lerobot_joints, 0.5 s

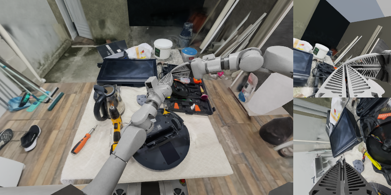R joints 2 -70 -62 -86 158 -48 -16, 601 -138 233, 41 76 -50, -23 -44 -87, 7. L joints 62 1 30 -106 -25 4 4, 584 -118 226, 89 -46 0, -40 -77 50, 2. Base. Head 0 49. Camera 46 25 650, 66 -1 -75, -1 -100 1
{"right_j1.pos": 1.8, "right_j2.pos": -70.3, "right_j3.pos": -62.1, "right_j4.pos": -86.1, "right_j5.pos": 157.9, "right_j6.pos": -47.6, "right_j7.pos": -16.0, "right_grip.pos": 6, "left_j1.pos": 61.7, "left_j2.pos": 0.7, "left_j3.pos": 29.6, "left_j4.pos": -106.5, "left_j5.pos": -24.7, "left_j6.pos": 4.4, "left_j7.pos": 4.2, "left_grip.pos": 2, "forward.pos": 0.0, "left.pos": 0.0, "turn_left.pos": 0.0, "pan.pos": 0.0, "tilt.pos": 49.5}

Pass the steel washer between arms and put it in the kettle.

{"right_j1.pos": 2.0, "right_j2.pos": -70.0, "right_j3.pos": -62.1, "right_j4.pos": -85.2, "right_j5.pos": 157.6, "right_j6.pos": -48.7, "right_j7.pos": -15.9, "right_grip.pos": 13, "left_j1.pos": 61.5, "left_j2.pos": 0.8, "left_j3.pos": 29.5, "left_j4.pos": -106.5, "left_j5.pos": -24.9, "left_j6.pos": 4.7, "left_j7.pos": 3.9, "left_grip.pos": 0, "forward.pos": 0.0, "left.pos": 0.0, "turn_left.pos": 0.0, "pan.pos": 0.0, "tilt.pos": 49.4}
